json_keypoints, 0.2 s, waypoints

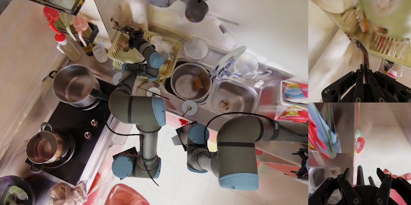R -331 -618 224, 0 4 -100, -76 65 3, 88. L 719 -94 257, 92 20 -33, -34 82 -46, 7. Camera 27 32 1171, 24 -10 -97, -38 -92 0
{"right": {"points": [-331.0, -622.8, 344.3, -290.5, -652.8, 222.8, -372.2, -582.8, 226.0]}, "left": {"points": [608.1, -117.9, 297.0, 714.5, -83.5, 251.3, 723.5, -105.4, 263.6]}}

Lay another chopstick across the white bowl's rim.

{"right": {"points": [-330.9, -622.6, 344.4, -290.4, -652.6, 222.9, -372.1, -582.7, 226.1]}, "left": {"points": [607.1, -117.5, 298.3, 714.8, -85.7, 255.0, 721.5, -102.1, 264.1]}}
